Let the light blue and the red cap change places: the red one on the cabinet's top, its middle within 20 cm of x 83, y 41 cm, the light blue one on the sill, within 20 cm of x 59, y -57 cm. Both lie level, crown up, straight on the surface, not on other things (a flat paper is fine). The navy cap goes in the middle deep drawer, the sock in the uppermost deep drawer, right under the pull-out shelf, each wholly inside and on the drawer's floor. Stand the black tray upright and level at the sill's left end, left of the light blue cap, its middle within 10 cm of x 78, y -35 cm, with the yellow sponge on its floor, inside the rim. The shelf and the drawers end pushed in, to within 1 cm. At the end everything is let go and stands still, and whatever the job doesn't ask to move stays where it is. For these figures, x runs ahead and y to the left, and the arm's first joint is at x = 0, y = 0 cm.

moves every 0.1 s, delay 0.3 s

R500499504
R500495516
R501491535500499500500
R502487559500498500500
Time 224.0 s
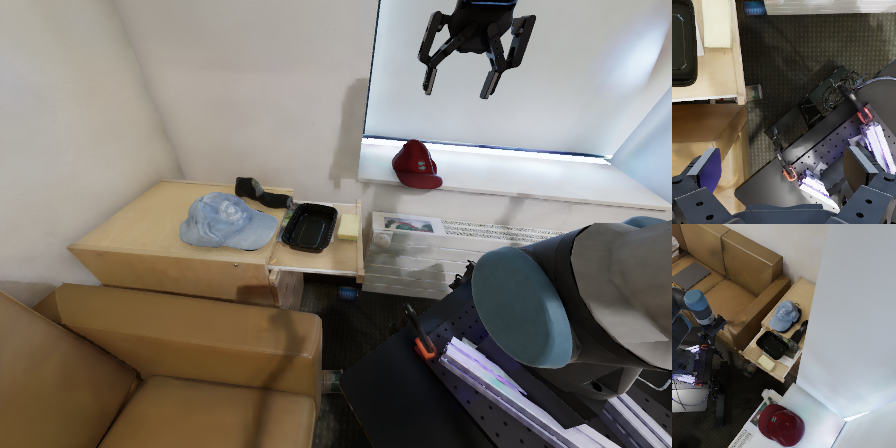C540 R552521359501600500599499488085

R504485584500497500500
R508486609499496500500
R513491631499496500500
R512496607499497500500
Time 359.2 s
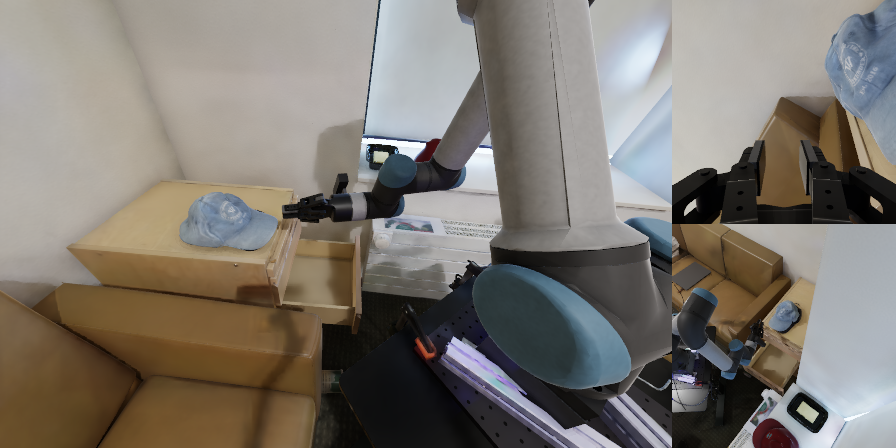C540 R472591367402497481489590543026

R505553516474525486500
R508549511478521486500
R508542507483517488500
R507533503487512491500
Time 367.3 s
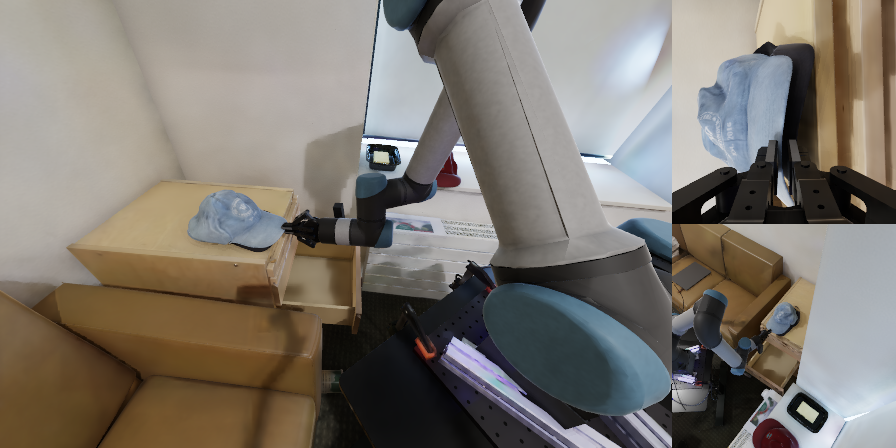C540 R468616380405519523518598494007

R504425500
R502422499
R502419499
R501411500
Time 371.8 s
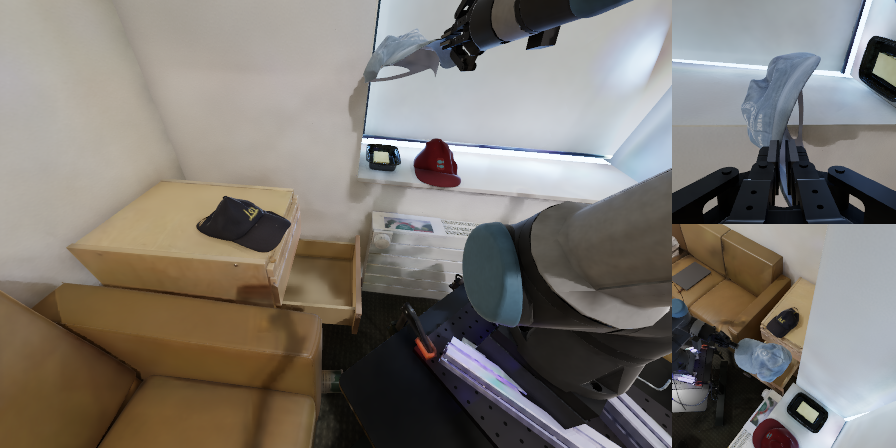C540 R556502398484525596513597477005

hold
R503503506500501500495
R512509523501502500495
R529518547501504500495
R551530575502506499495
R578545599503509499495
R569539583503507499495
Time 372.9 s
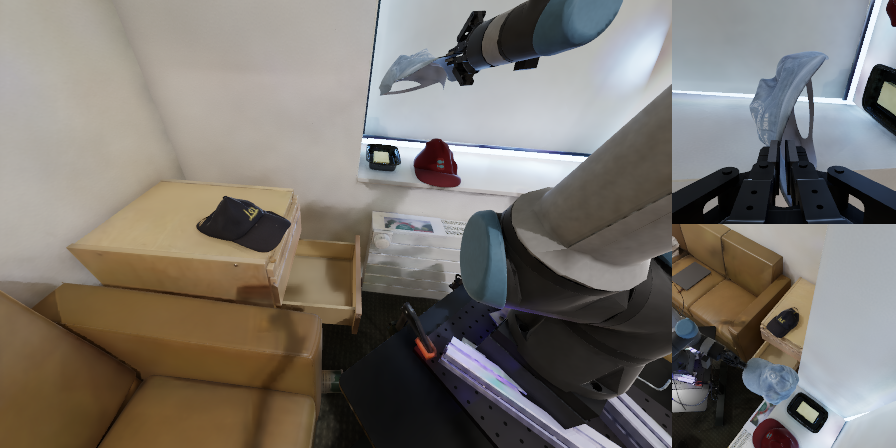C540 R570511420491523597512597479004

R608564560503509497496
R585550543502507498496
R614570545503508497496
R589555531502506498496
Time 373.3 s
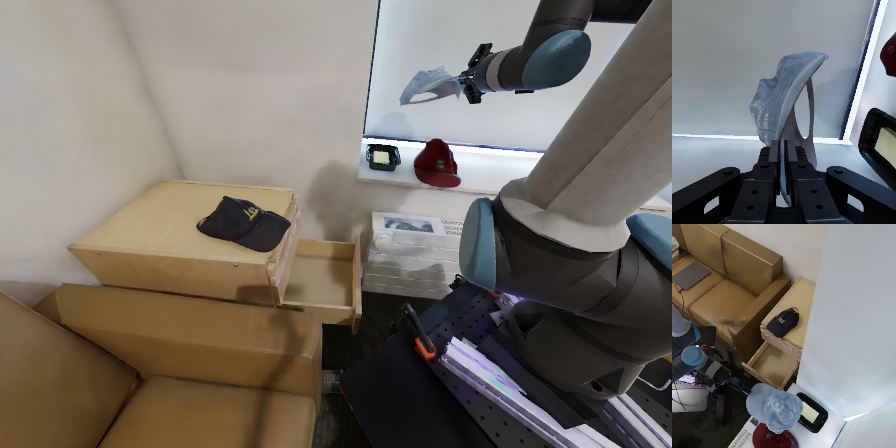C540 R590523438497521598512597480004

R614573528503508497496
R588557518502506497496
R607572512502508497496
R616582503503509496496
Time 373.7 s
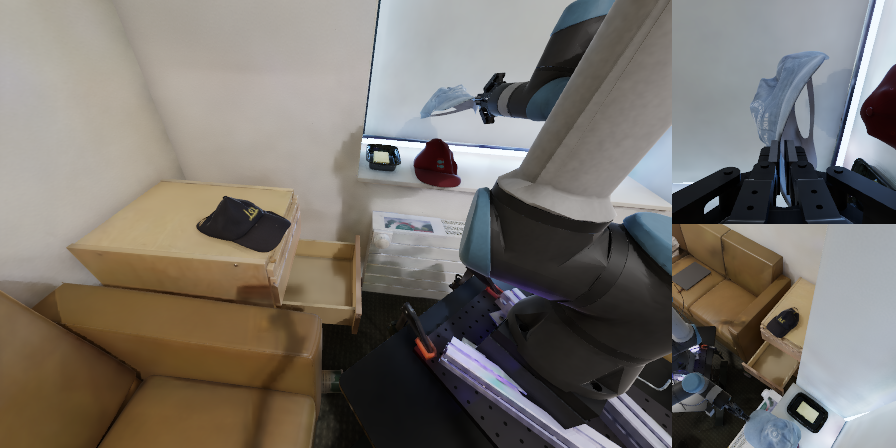C540 R614538449504519598513597481004

R594568500502507497496
R595571493502507497496
R583564488502507497496
R567553488501506497496
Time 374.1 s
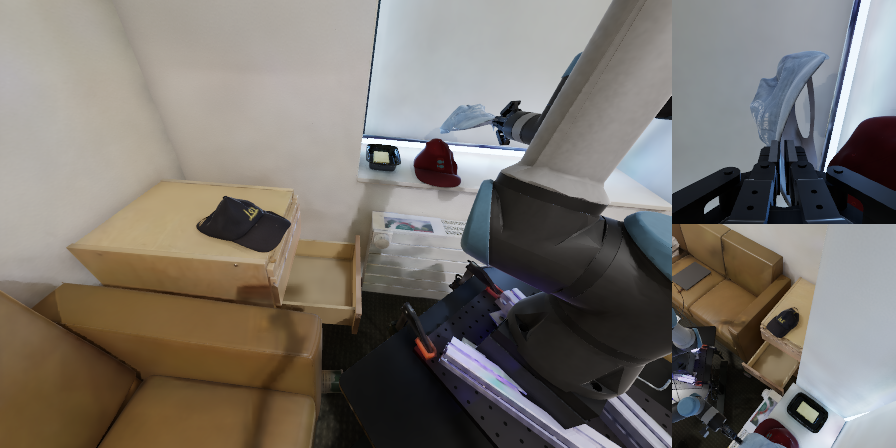C540 R639555453510516598514597482004

R547538490501504498496
R529523493
R516512496
R508506498
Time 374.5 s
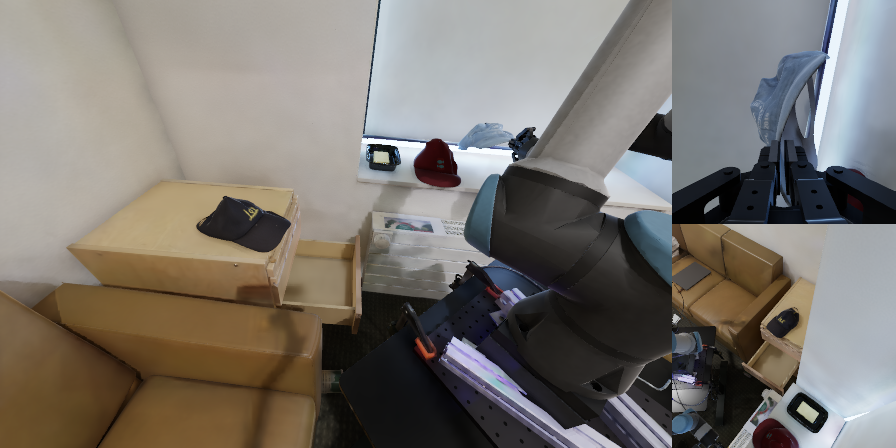C540 R657569451515515598515597483004

R504503499
R503502500
R502501500
hold
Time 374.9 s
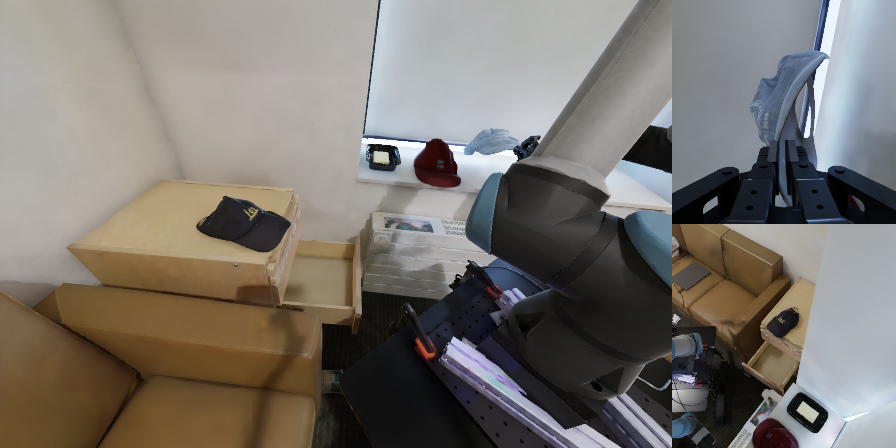C540 R664574450518514597516597483005

hold
hold
hold
R499506500
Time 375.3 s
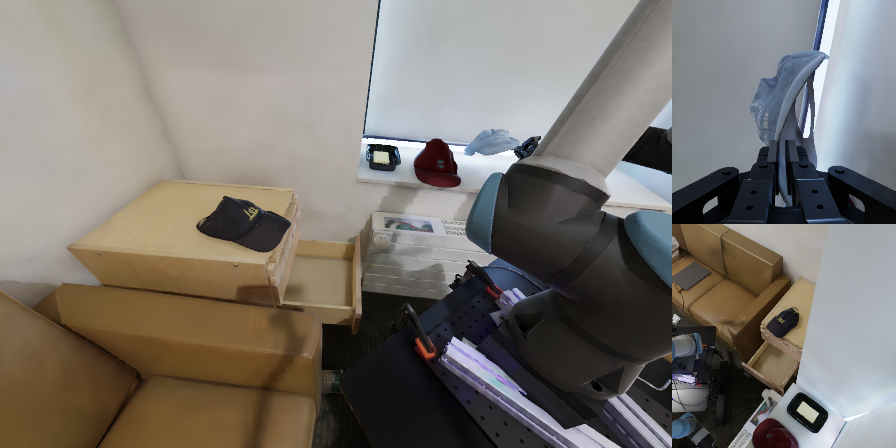C540 R664574450518514597516597483005

R499512501
R499517502
R499521502
R499524502
R499525502
R499525502499500500496
R499520502
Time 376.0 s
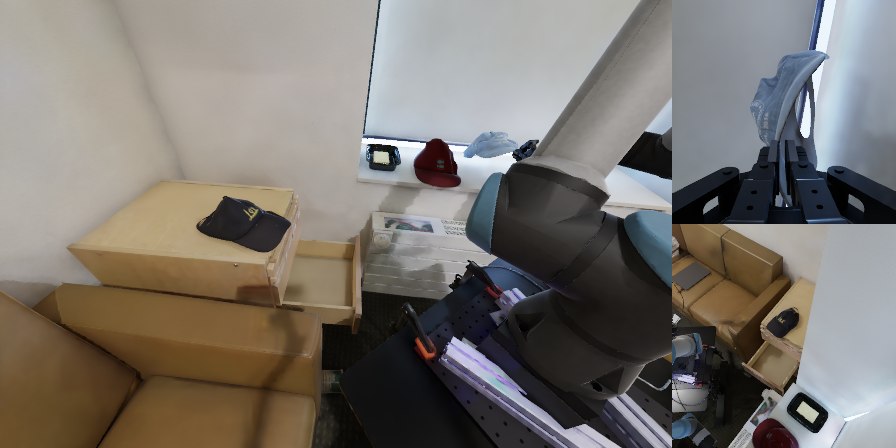C540 R665578450518514597516597483004

R499520502
R500520503
R500522503
R500523503
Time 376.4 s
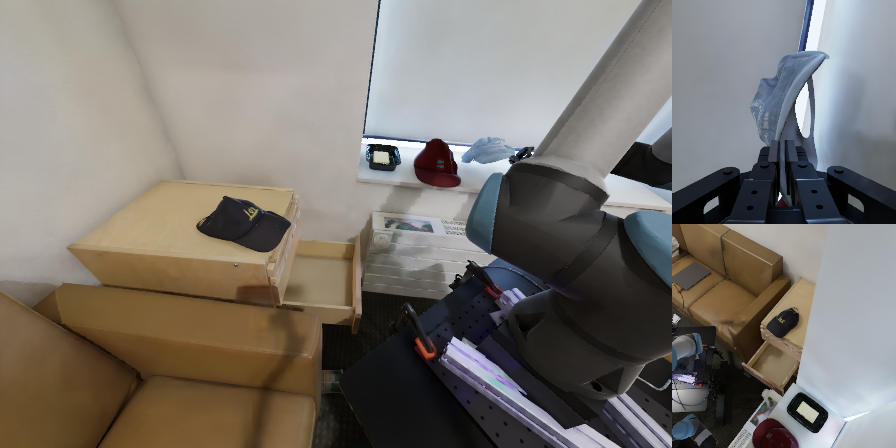C540 R665583451518514597516597483004

R499525503
R499525503
R499526503499500501496
R499521502
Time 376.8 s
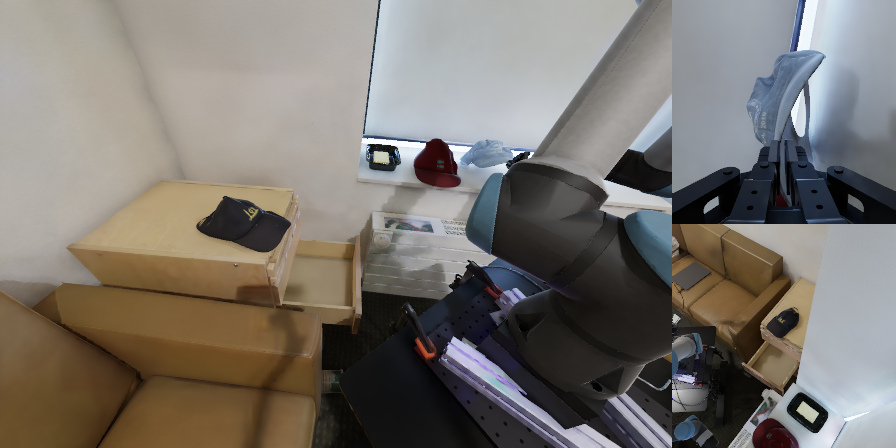C540 R665588451518515597516597483004

R499521502498500502496
R499522501496500503496
R499523501495501504496
R498525500495501504496
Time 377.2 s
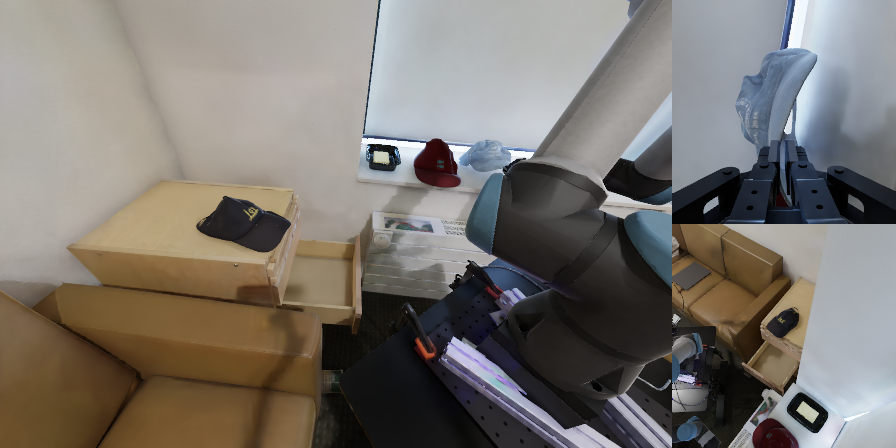C540 R665594452518515597516597482004

R498526500494501505496
R498527500494501505495
R498524500495501505495
R498518500496500503495
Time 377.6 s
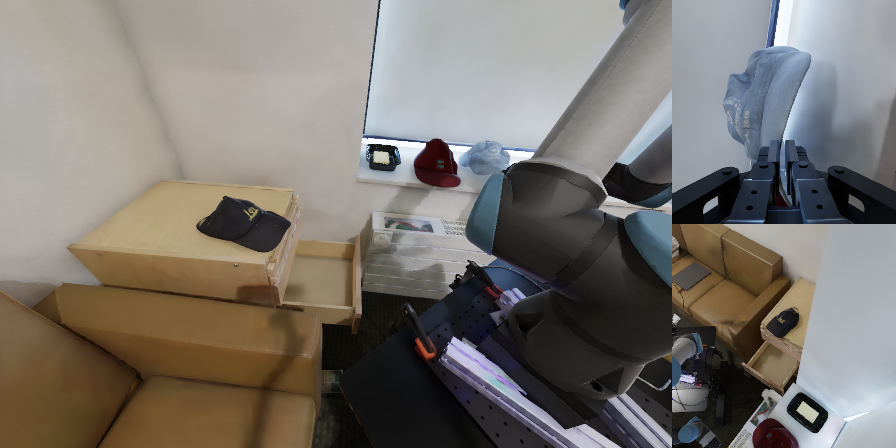C540 R665599452518518597513597479005

R498512500497500502495
R498508500498500501521
R498505500499500501521
R498503500499500501521
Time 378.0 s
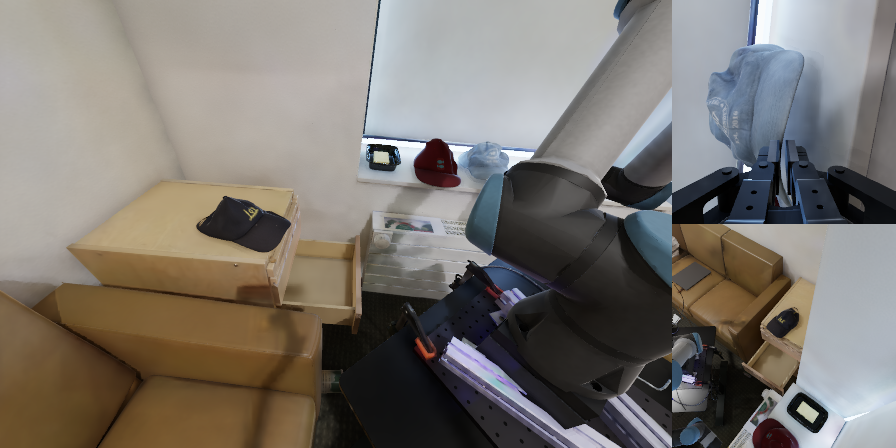C540 R665604452518523596510596475005

R498502500500500501521
R498501500500500500514
hold
hold
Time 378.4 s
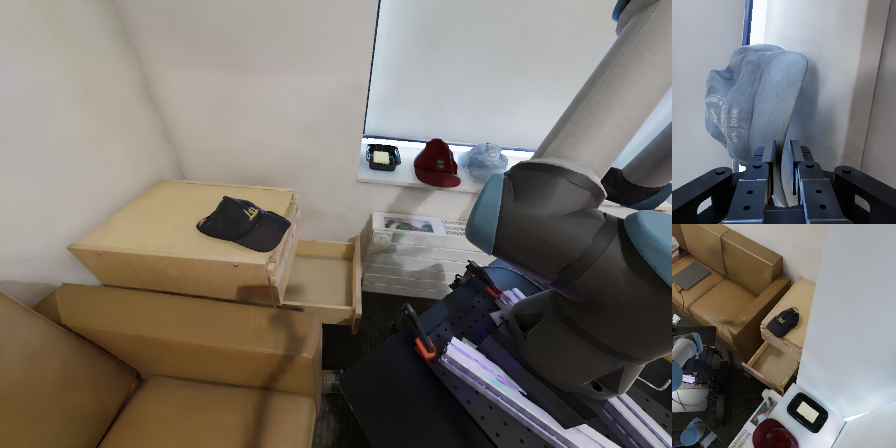C540 R665606452517524596509596474018

hold
hold
hold
hold
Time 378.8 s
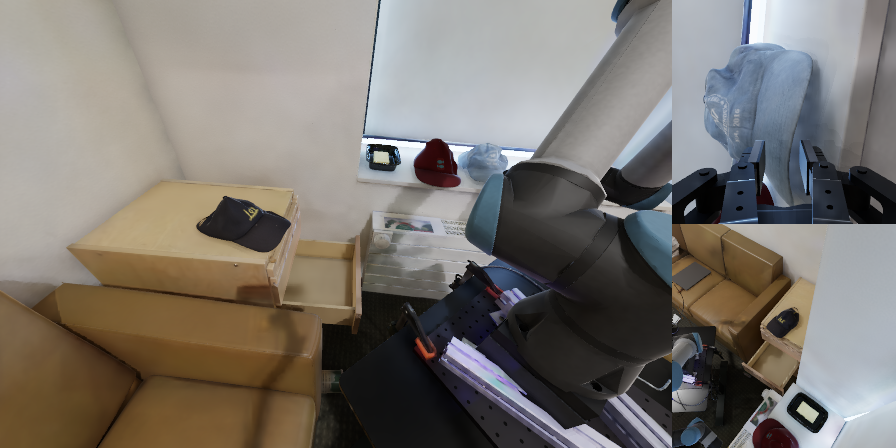C540 R665606452517524596509596474026

hold
R499498495500500501504
R497497489
R495495484500499502500
R494492481
R494490480500499502500
R494489480
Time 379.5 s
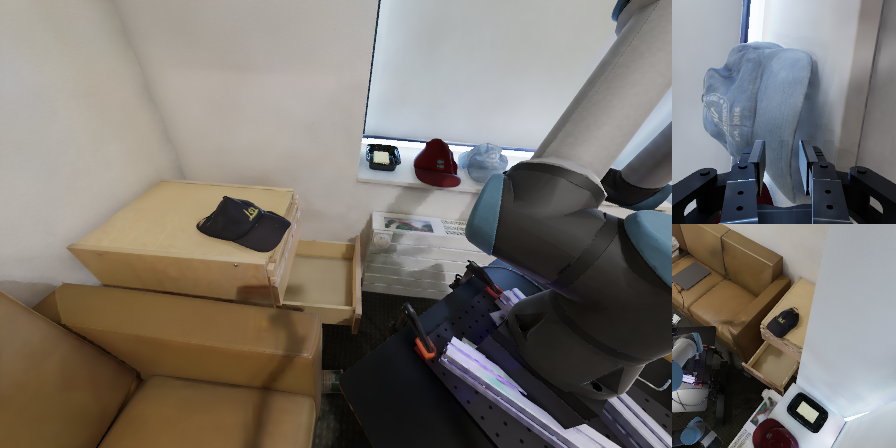C540 R664606451517524595509596474027

R494489481501499502500
R496491486
R486481478502497507513
R475471471503495512513
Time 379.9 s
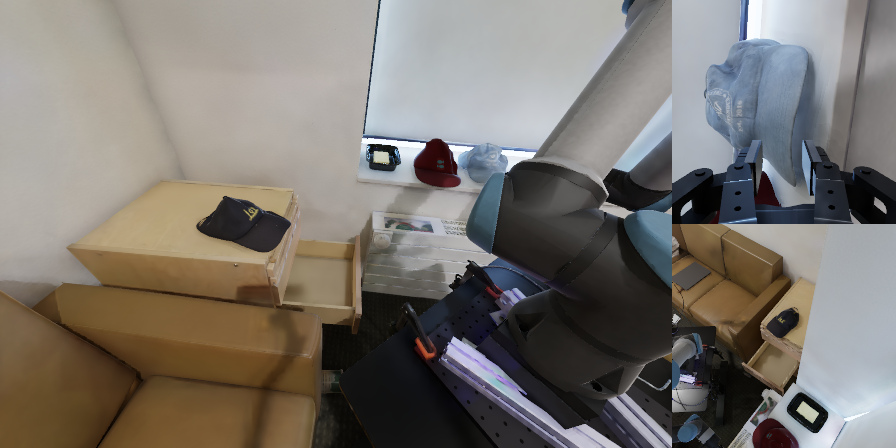C540 R662605446516525595507596474029

R477472474502496511513
R482477480502497509513
R489485488501498505505
R495491494
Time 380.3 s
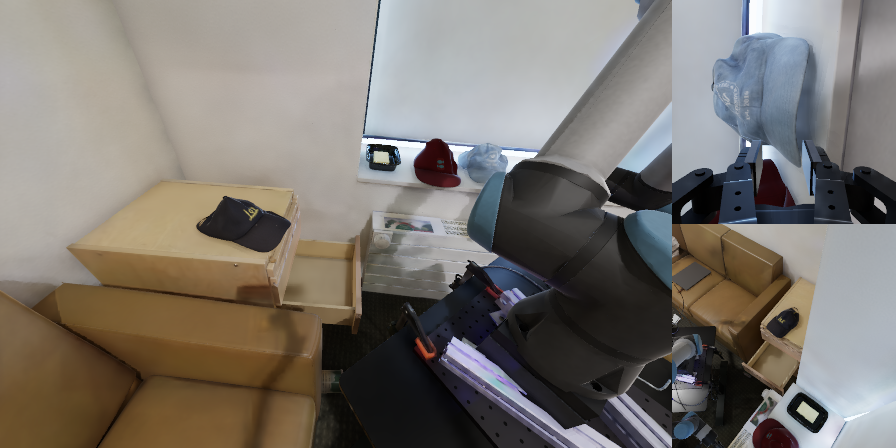C540 R659602441513525596503597475033

R498494497
R500495499
R501496500
R501497500
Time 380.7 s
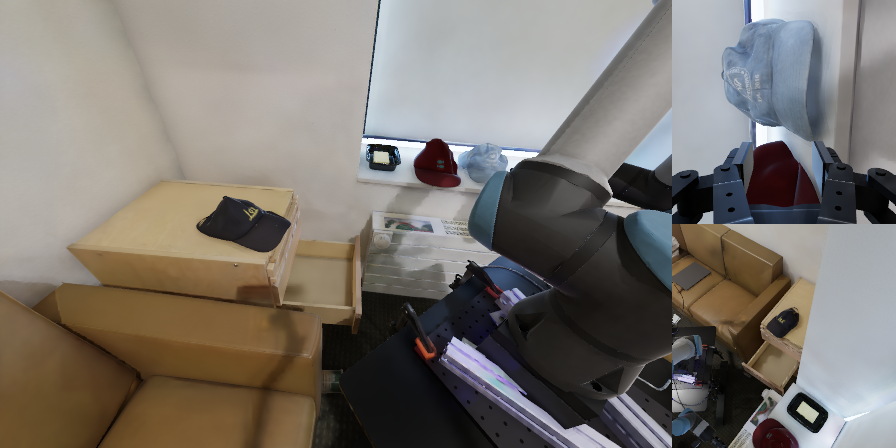C540 R655598437509525597498597476042

R501499501
hold
hold
hold
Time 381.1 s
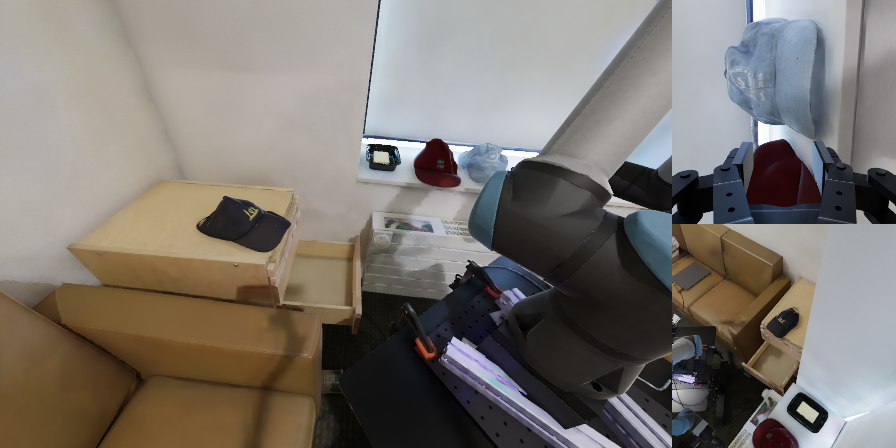C540 R655597437509524597497597476042

R495501503500499500500
R477503508500495500500
R449505516501490500500
R414509524501483500500
R377512528501477500500
R394511522501480500500
R368513519501475501500
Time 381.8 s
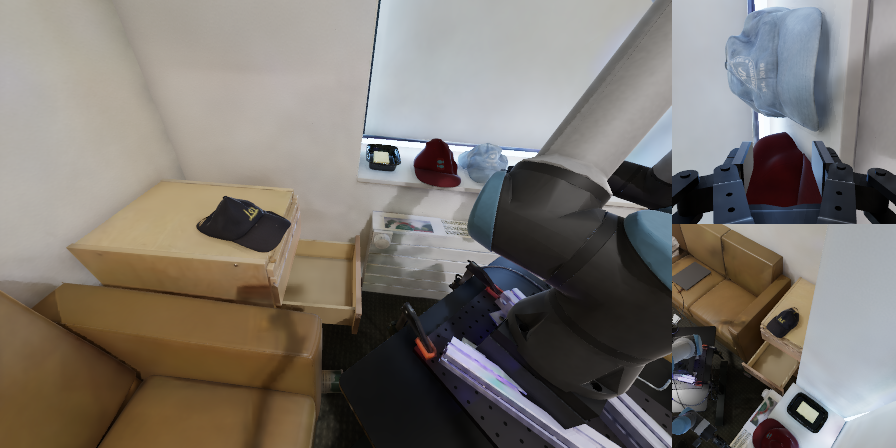C540 R653597438507524597498597476042

R399511511501481501500
R368514505501475501500
R397511501500481501500
R363514492501474501500
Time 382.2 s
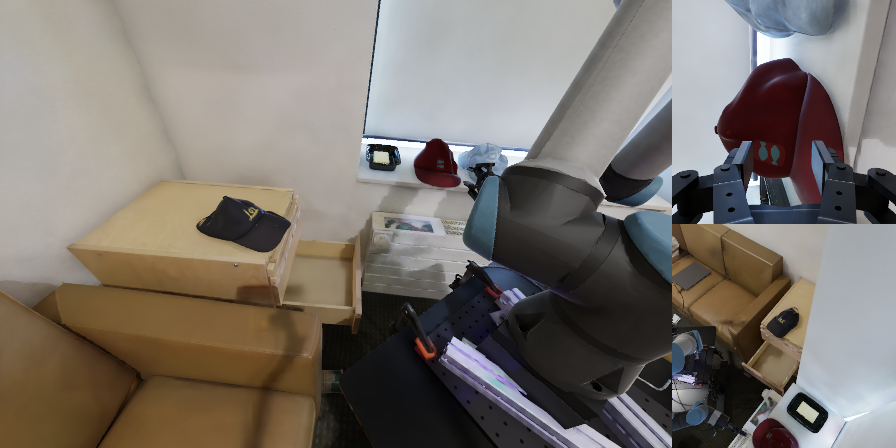C540 R624599445488523597503597478042

R392511491500480501500
R358514479501473501500
R389512480500479501500
R357514464501472501500
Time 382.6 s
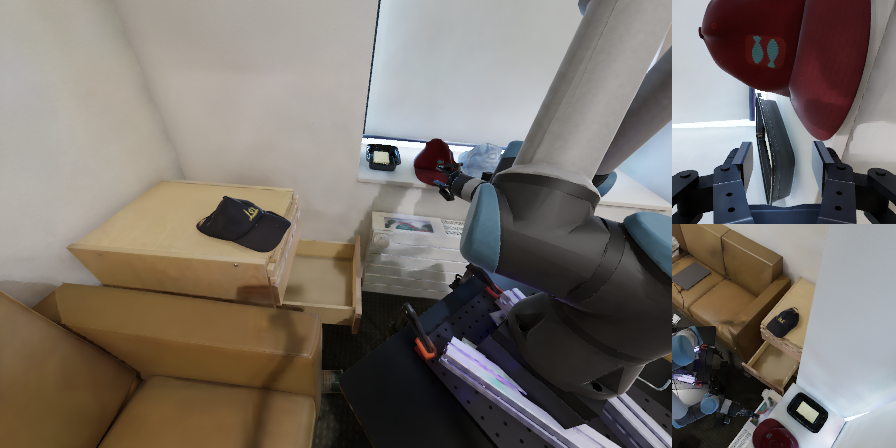C540 R596601446471522593507598479042

R390512468500478501500
R362514449501472501500
R394511457500478501500
R370513436500473501500
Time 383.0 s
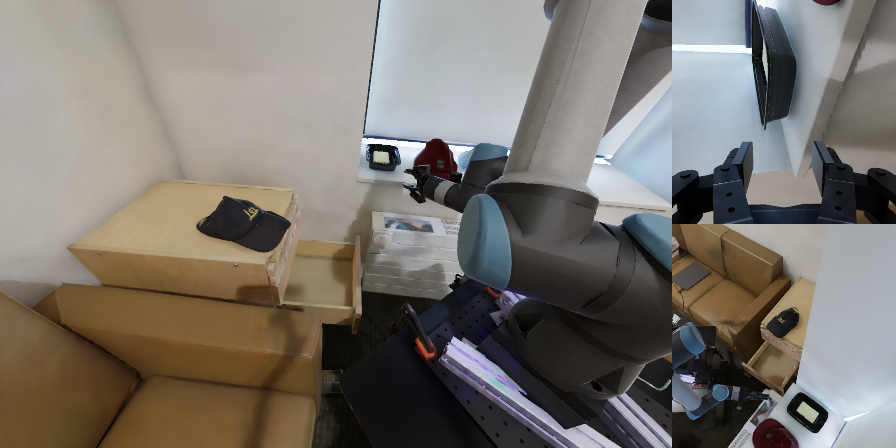C540 R570603442455521587509598482042

R401511448500479501500
R382513427500474501500
R411510441500480501500
R397512422500475501500
